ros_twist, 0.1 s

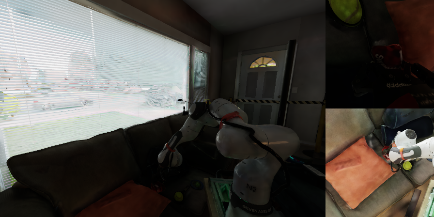R 427 -410 82, 30 17 -94, 64 69 33, 76. Camera 245 458 833, 15 -97 -17, -99 -15 -1

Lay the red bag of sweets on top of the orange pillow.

twist: {linear: {x: 0.010, y: 0.004, z: 0.053}, angular: {x: 0.00, y: 0.00, z: 0.00}}
gripper: {position: 0.035}
